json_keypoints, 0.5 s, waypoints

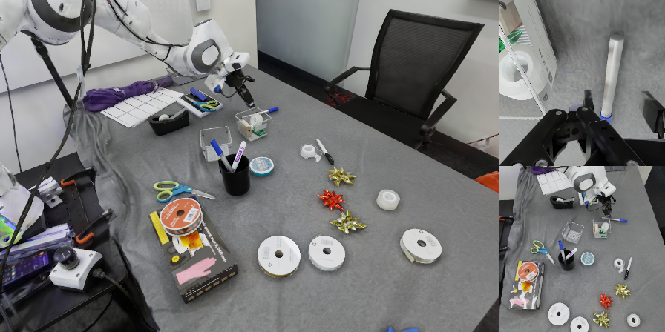R 812 96 52, 34 -24 -91, 27 95 -15, 52. Camera 264 -721 618, 40 62 -67, 82 -57 -5
{"arm": {"points": [771.3, 124.4, 160.8, 802.3, 61.8, 56.9, 821.8, 129.9, 46.4]}}

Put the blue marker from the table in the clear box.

{"arm": {"points": [776.8, 124.4, 155.8, 810.0, 59.9, 53.7, 827.2, 127.8, 41.2]}}
